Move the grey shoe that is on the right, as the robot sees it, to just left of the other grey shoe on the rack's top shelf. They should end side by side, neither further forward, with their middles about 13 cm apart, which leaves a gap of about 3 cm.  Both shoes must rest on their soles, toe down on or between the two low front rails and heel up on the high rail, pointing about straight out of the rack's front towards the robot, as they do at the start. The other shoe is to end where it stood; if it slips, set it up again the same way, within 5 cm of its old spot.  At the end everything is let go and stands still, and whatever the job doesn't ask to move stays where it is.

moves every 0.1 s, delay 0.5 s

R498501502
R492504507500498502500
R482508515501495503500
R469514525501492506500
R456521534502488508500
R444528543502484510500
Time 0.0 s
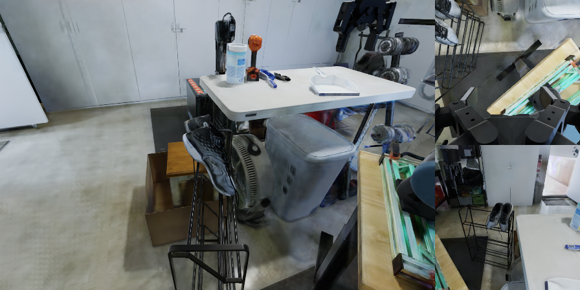C534 R587522394503600498595498531085

R433535550503481512500
R424542556504478514500
R417549559505475515500
R412555560506472516500
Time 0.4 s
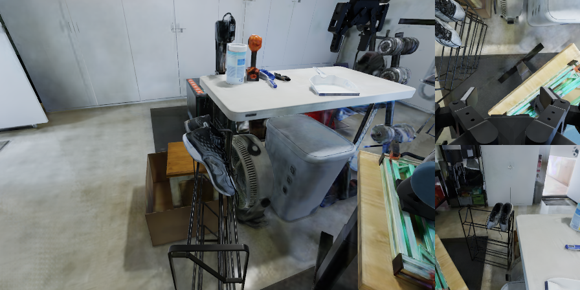C534 R582523398499600499594501535085

R409561559508470517500
R407567556509469518500
R408571552510468519500
R410574547512467519500
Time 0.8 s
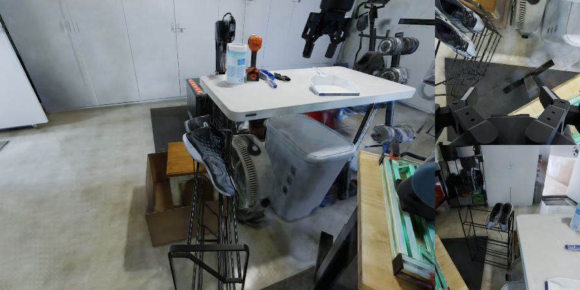C534 R566531411489599501586509549085

R414576540513467519500
R420577533514467518500
R426577526515468517500
R433575519515469517500
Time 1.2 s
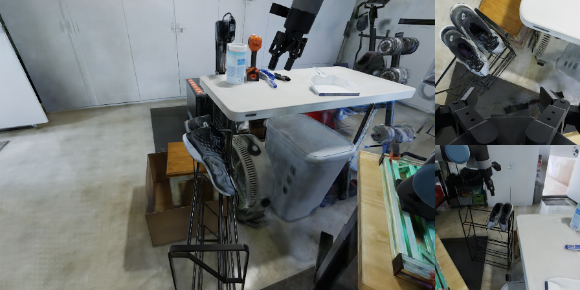C534 R543545426473596504570517570085

R441572512515471516500
R449567506515473515500
R457562501514476513500
R464555497513479512500
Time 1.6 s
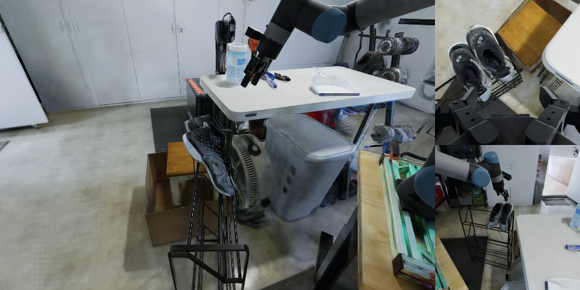C534 R523562436457590505545517588085

R472547495511482510500
R479538494509486508500
R486529494506489505500
R492520495504493503500
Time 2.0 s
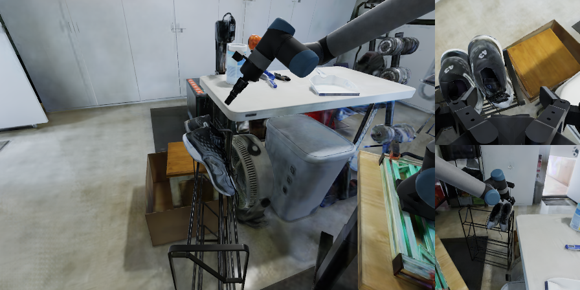C534 R508578439444583504521510597085

R496513495502496501500
R498509496
R500506496
R500505497
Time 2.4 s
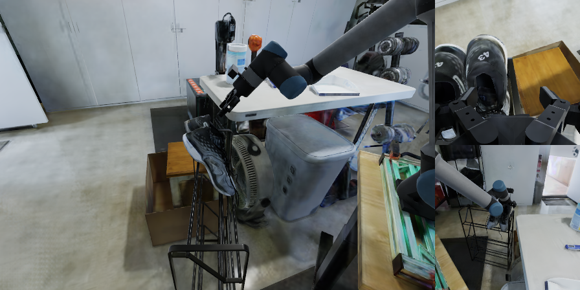C534 R502588439437577503507501600085

R501505497
R501504497
R501503498
R500502499
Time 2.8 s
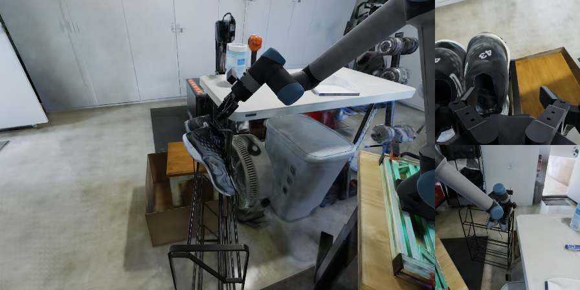C534 R500590439436577503504499600085

hold
hold
hold
hold
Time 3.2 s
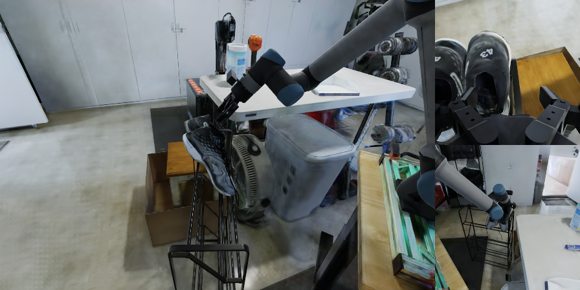C534 R500591438436577502503500600085

hold
R499504499500500501460
R497510497500500501460
R496514496500500501460
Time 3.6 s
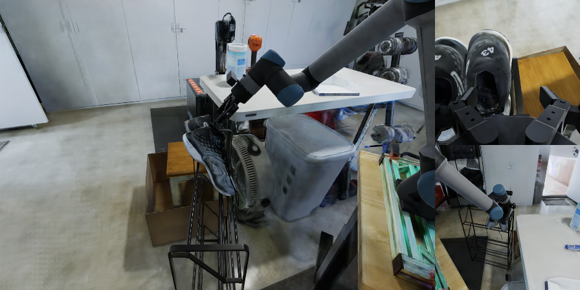C534 R500591438436577502503500600085

R493517496
R490519497500500500469
R490517498499500500483
R488516500
R487516501
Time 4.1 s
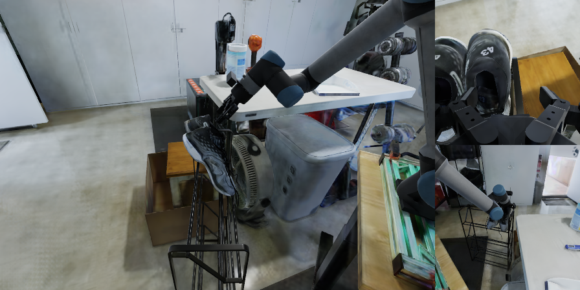C534 R500593437436577502503500600073

R488514501
R487514501
R486515501
R487513501
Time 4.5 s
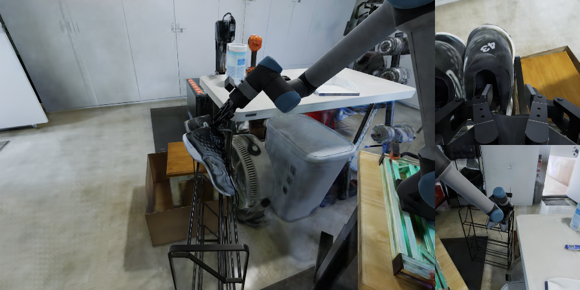C534 R498597437436577502503500600043

R487513501
R487513501
R490509501501500500460
R493506501501500500460
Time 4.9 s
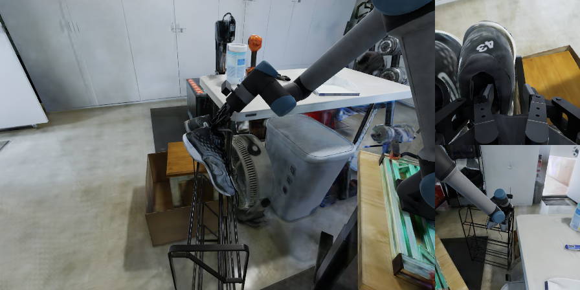C534 R495601437436577502503501600042

R496503501501500500460
R498501501
R499500501500500500470
R499500500500500500482
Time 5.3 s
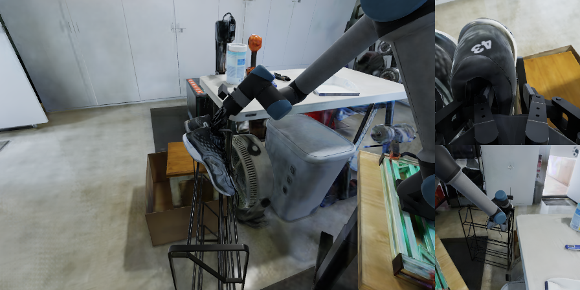C534 R492604437436577502503501600042

R500500500500500500485
R500500500500500500485
R500500500500500500485
hold
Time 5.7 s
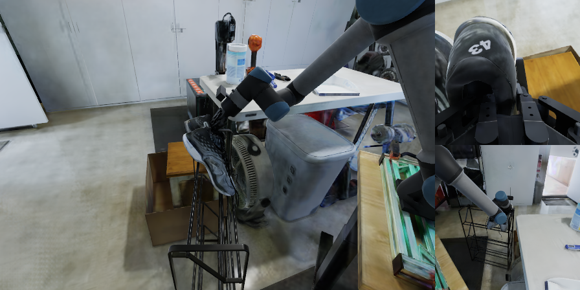C534 R491605437436577502503500600015

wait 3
R502494500
R505489501
R507483501
R509479502
R510477502
R512477502
R513477501
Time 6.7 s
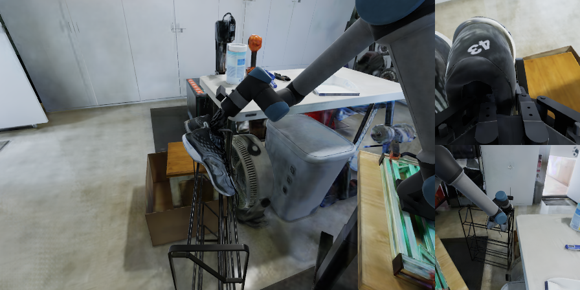C534 R491605437436577502503500600015

R515477501
R516477501
R515478501
R516478501
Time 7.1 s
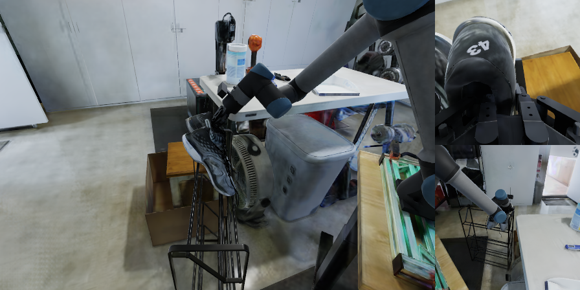C534 R493601437436577502503500600015

R517479501
R518478500
R518478500
R517480500
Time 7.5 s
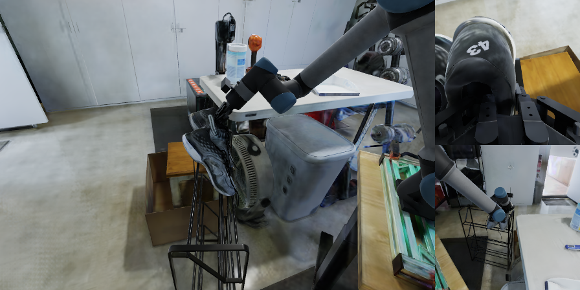C534 R497597437436577502503500600015

R517480499
R518480498
R518479497
R519479496
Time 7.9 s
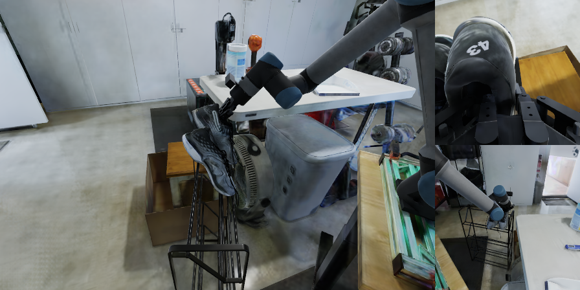C534 R500592437436577502503500600015

R517480496
R517480496
R517480495
R518480494
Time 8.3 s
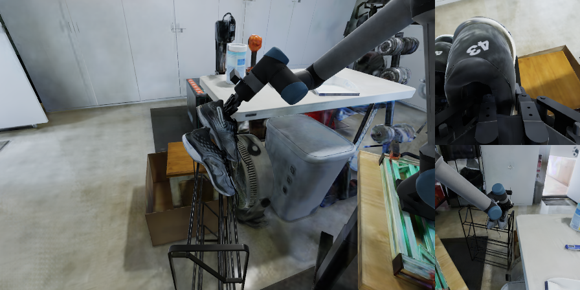C534 R504588437436577502503500600015

R518480494
R517481494
R513485495
R509489497
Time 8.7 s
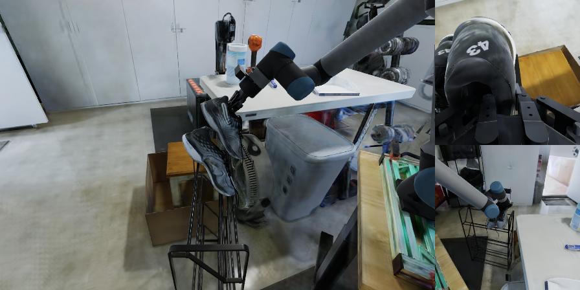C534 R508585436436577502503500600015

R505492498
R503494499
R502495500
R501496500
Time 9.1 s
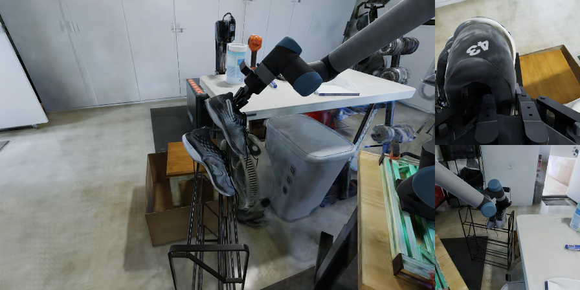C534 R512581435436577502503500600014

R501498500
hold
hold
hold
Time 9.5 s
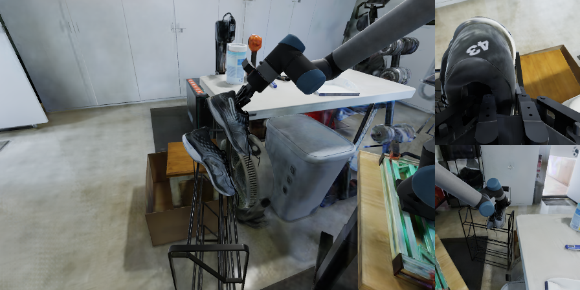C534 R513579434436577502503500600014

hold
R496501484
R492502443
R490503391500500499490
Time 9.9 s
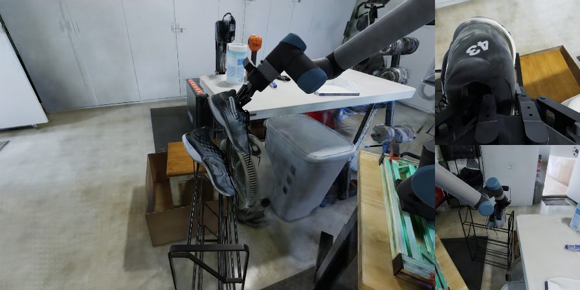C534 R514579434436577502503500600014

R492503398
R498503368
R502502399
R509502389
R512501403500500501490
R511501427
R508500452
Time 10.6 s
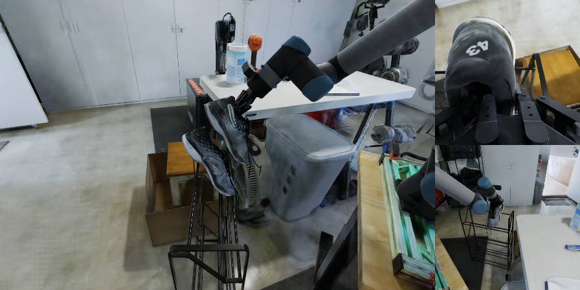C534 R512579412436577502503500600014

R505500474
R502500487
R501500494
R500500497
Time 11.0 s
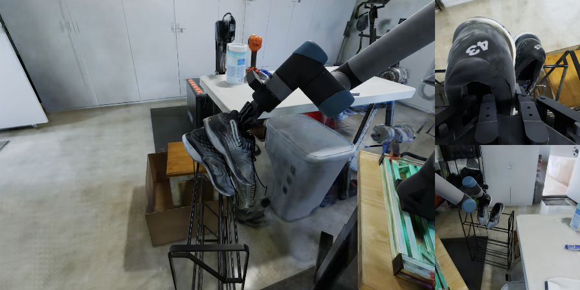C534 R514580388436577502503500600014

hold
hold
hold
hold
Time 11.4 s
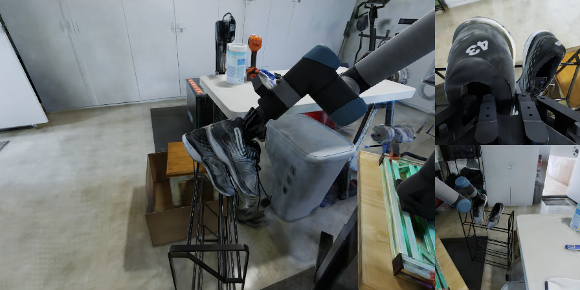C534 R515580381436577502503500600014

hold
R495503498
R490505496
R486508493
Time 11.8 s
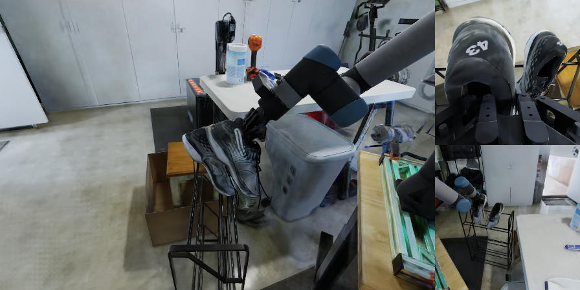C534 R515580381436577502503500600014

R482510492
R481511491
R480511491
R480511491
R480512493
R480514495
R480515497
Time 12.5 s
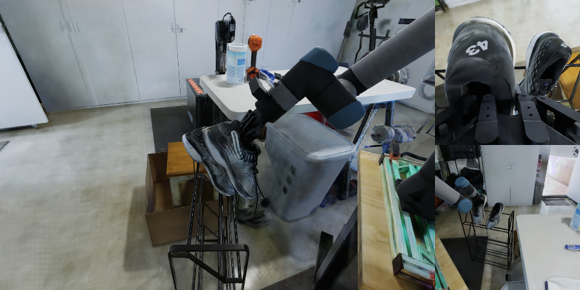C534 R512582379436577502503500600014

R480516498
R480517498
R480517499
R481517499
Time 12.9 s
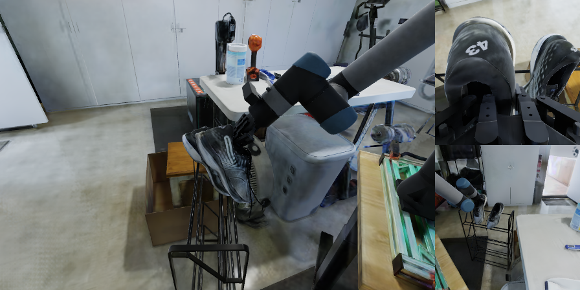C534 R507584377436577502503500600014

R481518500
R482518500
R484519501
R485518501
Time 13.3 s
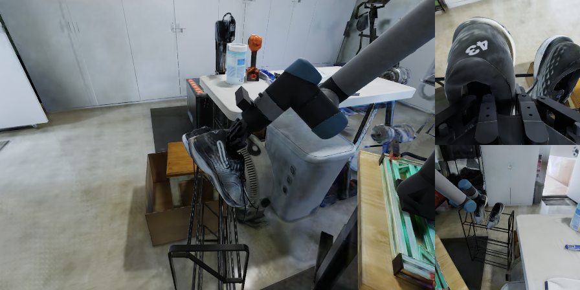C534 R503588376436577502503500600014

R486518501
R487516501
R488515501
R490514501
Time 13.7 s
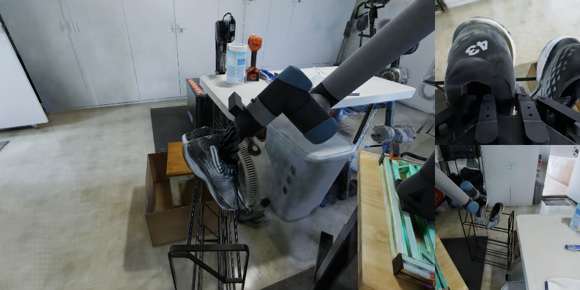C534 R498591376436577502503500600014

R491513501
R492512501
R493511501
R495511501
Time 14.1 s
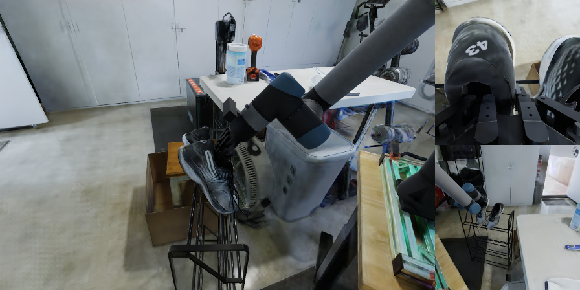C534 R495595376436577502503500600014

R496510501
R497510501
R497509501
R497508500
